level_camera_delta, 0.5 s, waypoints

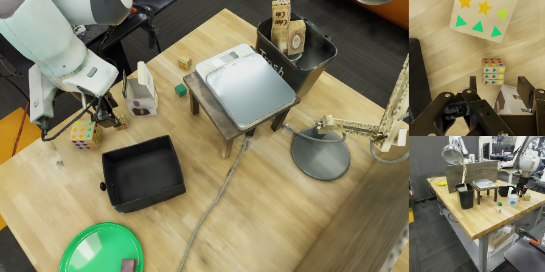R -229 558 345, 10 99 5, -30 -2 95, 53. Camera 618, 0 89 45, 100 0 0

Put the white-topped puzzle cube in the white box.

R499526500499499501501
